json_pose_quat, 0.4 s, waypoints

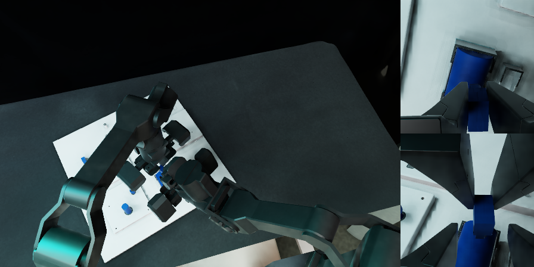R 313 23 88, 68 48 -55, 57 -82 0, 30. L 339 41 90, -1 0 -100, 57 -82 -1, 9. Camera 20 -1 807, 47 -10 -88, -23 -97 -2
{"right": {"position": [0.313, 0.023, 0.088], "rotation": [0.142, -0.841, -0.262, -0.450], "gripper": 0.030}, "left": {"position": [0.339, 0.041, 0.090], "rotation": [0.003, -0.955, -0.296, 0.004], "gripper": 0.009}}

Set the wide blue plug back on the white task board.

{"right": {"position": [0.316, 0.025, 0.086], "rotation": [0.144, -0.842, -0.262, -0.450]}, "left": {"position": [0.339, 0.042, 0.089], "rotation": [0.004, -0.955, -0.296, 0.005], "gripper": 0.000}}
